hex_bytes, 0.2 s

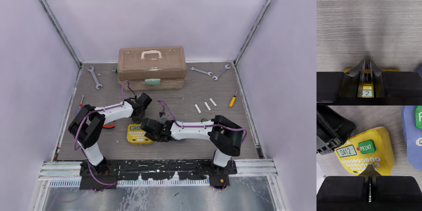R -69 913 340, -31 83 47, 81 49 -32, 0. L -121 950 439, -2 94 35, 100 1 1, 13. Camera 972, -1 87 50, 100 1 0

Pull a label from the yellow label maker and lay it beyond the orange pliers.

800800800800800800FFF7FF8078018037FF7EAE37
